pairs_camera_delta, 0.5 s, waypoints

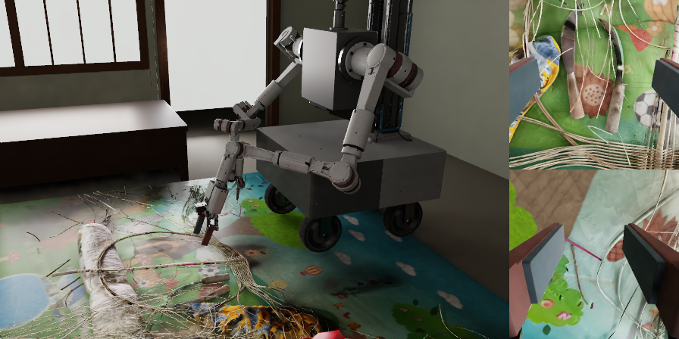R -99 115 2120, -6 90 44, -99 -11 8, 44. L -176 225 1590, -34 92 18, -40 -31 86, 77. Camera 960, 0 -94 -34

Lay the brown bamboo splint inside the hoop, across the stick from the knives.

R: position x=+35 y=+22 z=+99 rotation rx=+11.4 ry=-6.3 rz=-6.7 grip=+1 | L: position x=+0 y=+0 z=+0 grip=+1
